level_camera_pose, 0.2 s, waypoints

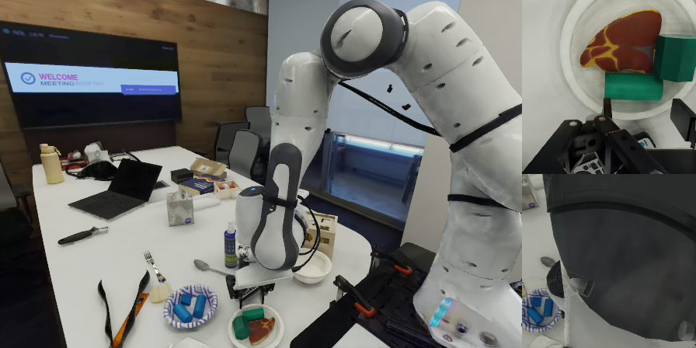R -15 578 560, 0 100 0, -96 0 -27, 59. Camera 637, 1 33 94, 100 -2 0
R496644390500600500404500473059

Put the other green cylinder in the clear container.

R497649389500600499404500473071
